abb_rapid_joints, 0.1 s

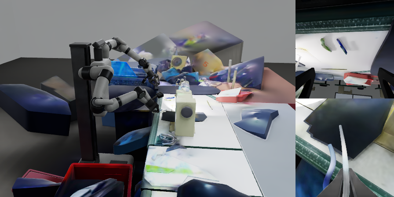R joints -5 57 -11 -140 74 58 18, 429 -121 76, 51 43 -74, 52 -84 -13, 9. L joints -83 81 -100 -94 -90 -18 10, 387 394 116, 57 -15 -81, 15 99 -8, 89. Camera 548 -1809 788, -11 93 -34, 99 11 0
T_ROB_R: MoveAbsJ [-4.9,57.3,-11.2,-139.9,74.3,58.3,18.4], vmax, fine, tool0;
T_ROB_R: g_MoveTo 8.6;
T_ROB_L: MoveAbsJ [-83.4,81.3,-99.9,-94.2,-90.3,-18.4,10.0], vmax, fine, tool0;
T_ROB_L: g_MoveTo 89.4;

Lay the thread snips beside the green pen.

T_ROB_R: MoveAbsJ [-1.1,25.8,-11.5,-139.3,54.5,81.7,19.5], vmax, fine, tool0;
T_ROB_R: g_MoveTo 0.0;
T_ROB_L: MoveAbsJ [-83.5,81.7,-100.2,-94.4,-90.3,-18.5,10.1], vmax, fine, tool0;
T_ROB_L: g_MoveTo 89.9;
